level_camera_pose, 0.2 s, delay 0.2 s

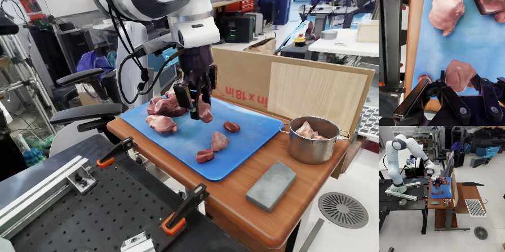R -2 268 487, 1 100 1, 56 -2 83, 52. Camera 358, -6 54 84, 99 11 0
R499567372501600501556498583052

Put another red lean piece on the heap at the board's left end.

R499560379499600499522501598012
